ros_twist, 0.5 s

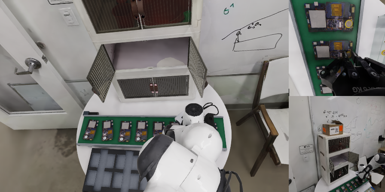R 561 -209 63, -1 0 -100, -100 -5 1, 19. Camera 166 -185 1166, 50 20 -84, 14 -98 -15

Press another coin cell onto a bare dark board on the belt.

twist: {linear: {x: -0.020, y: -0.001, z: 0.047}, angular: {x: 0.00, y: 0.00, z: -0.12}}
gripper: {position: 0.030}
